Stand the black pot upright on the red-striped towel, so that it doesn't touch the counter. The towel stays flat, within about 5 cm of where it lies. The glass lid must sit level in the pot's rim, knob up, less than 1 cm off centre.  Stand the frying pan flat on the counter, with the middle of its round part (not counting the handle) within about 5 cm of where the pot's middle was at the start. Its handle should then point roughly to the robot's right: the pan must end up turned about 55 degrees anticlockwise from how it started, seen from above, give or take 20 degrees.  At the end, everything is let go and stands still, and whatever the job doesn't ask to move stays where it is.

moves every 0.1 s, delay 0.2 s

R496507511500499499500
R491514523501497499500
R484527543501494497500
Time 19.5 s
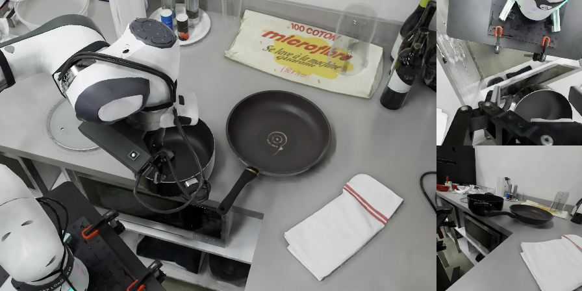C554 R464702381482598496421488560087e375632319

R479536560502491496500
R475544571502488494485
R473548576503486493485
R473550577503484492474
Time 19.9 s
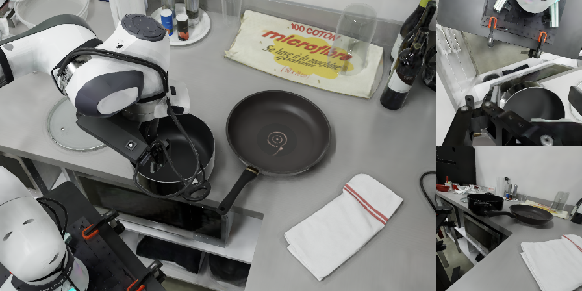C554 R459708392484599496416489554086e378631319

R473550577503484492484
R473551577503484493474
R473551577503484494481
R475555573503487495487
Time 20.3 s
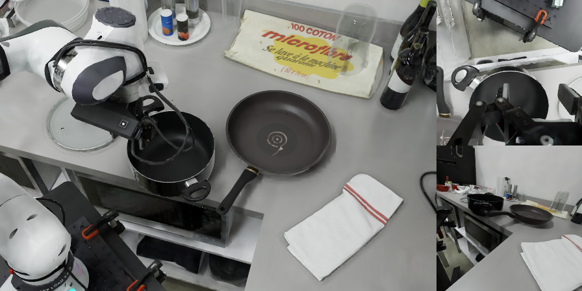C554 R451722415493600497408495538061e386626323

R477558569502489496500
R482557555501493498500
R487554544501496499500
R493544531
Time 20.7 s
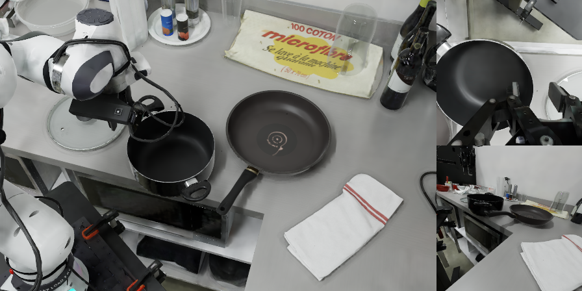C554 R443738434500600500403500523044e396620338

R498537523
R500522516
R502511512
R503502509
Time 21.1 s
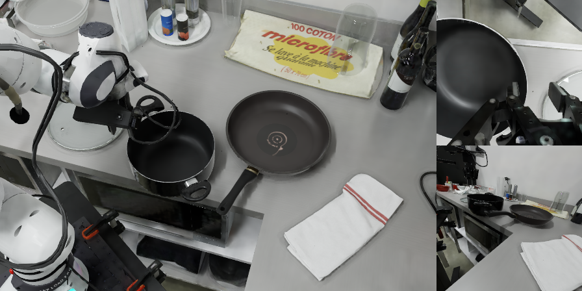C554 R439752442499600499402499520044e404618352

R503498508
R503497507
R503497506
R502498505
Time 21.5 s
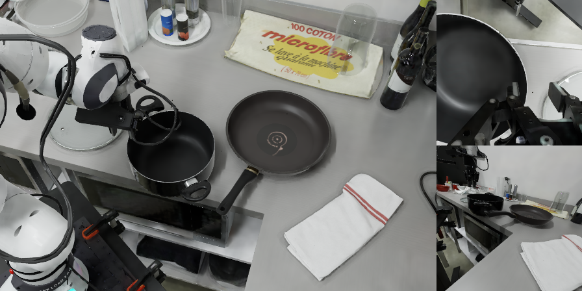C554 R439754443499600499402499520044e406618356

R501499503
hold
hold
hold
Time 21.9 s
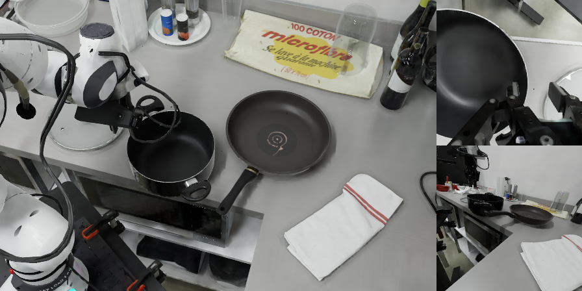C554 R440753444500600500402500521044e406618356

hold
R501512500499497501500
R501524500499494501500
R502538500500490501495
R502549499500486501495
